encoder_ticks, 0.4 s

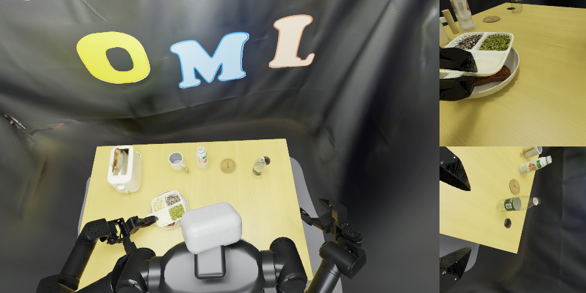R joints 31 -7 -60 -140 -2 44 79, 270 -442 247, 77 31 -56, 37 -93 -1, 92. L joints 39 61 16 -101 -63 -51 -4, 274 302 65, 32 -63 -71, -32 63 -71, 6. Camera -26 -30 1389, 47 -2 -88, -5 -100 -1
2397,1971,1361,456,2027,2547,2941,92,2490,2745,2227,902,1330,1467,2001,6

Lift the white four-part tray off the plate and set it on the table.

2397,1971,1361,456,2027,2547,2941,92,2517,2720,2251,826,1346,1508,1911,0
